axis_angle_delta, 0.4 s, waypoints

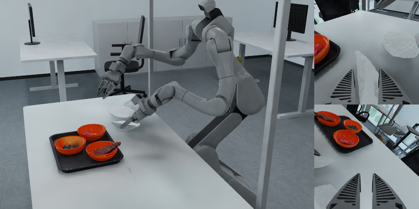R 592 -222 157, 56 46 -69, 81 -47 35, 35. L 454 -43 33, 58 -47 -67, -63 -78 0, 71. Base. Camera 535 1901 864, -13 -93 -34, -99 13 0

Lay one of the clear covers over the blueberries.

right rotation: -0.34 -0.90 -0.25 0.1; gripper: 3.6
left position: 0.5 0.0 -0.1; rotation: 0.79 -0.02 0.61 0.5; gripper: 0.0
base: 0.0 0.0 0.0
